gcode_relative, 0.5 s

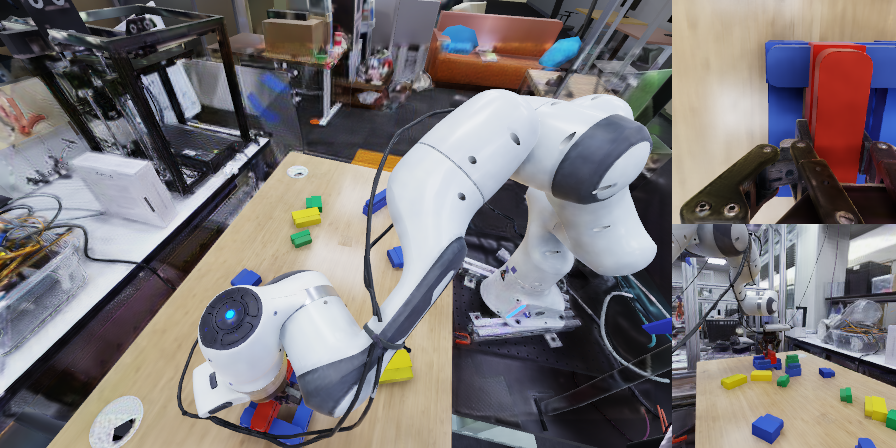R 572 380 73, -2 0 -100, -99 14 2, 32. Camera 452 489 696, 10 -69 -72, -98 -18 4

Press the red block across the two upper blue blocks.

G91 G1 X-0.6 Y-0.4 Z-0.1 A0.0 B0.0 C0.0 S0.0
